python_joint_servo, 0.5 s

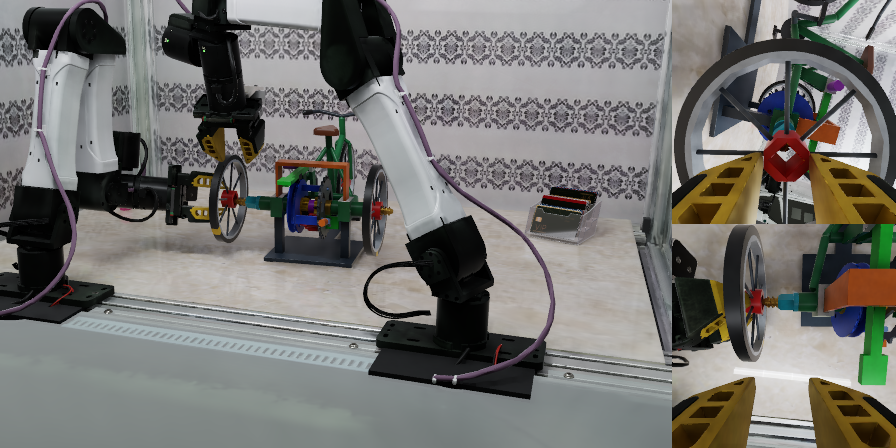R joints 69 122 125 -83 17 62, 205 90 186, 34 5 -94, 10 -100 -1, 36. L joints -1 105 11 83 66 -91, 267 146 98, 38 -92 -9, 22 -1 98, 29. Camera -865 -412 398, 92 29 -27, 30 -95 1
right.servo_j([1.208, 2.129, 2.187, -1.452, 0.301, 1.082])
right.gripper.move(0.036)
left.servo_j([-0.026, 1.826, 0.198, 1.442, 1.155, -1.597])
left.gripper.move(0.029)

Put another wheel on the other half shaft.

left.servo_j([-0.024, 1.864, 0.188, 1.498, 1.144, -1.613])
left.gripper.move(0.000)
